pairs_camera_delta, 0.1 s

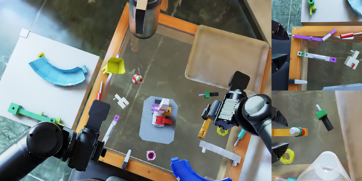R 267 100 1031, -1 23 97, 90 43 -9, 34. L -139 173 926, -6 16 98, 94 35 0, 29. Camera 1086, 0 -19 -98

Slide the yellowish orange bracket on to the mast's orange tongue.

R: position x=-7 y=+3 z=+14 rotation rx=-0.1 ry=-0.3 rz=-0.1 grip=+1 | L: position x=+0 y=+0 z=+0 rotation rx=+0.1 ry=+0.0 rz=+0.0 grip=+1
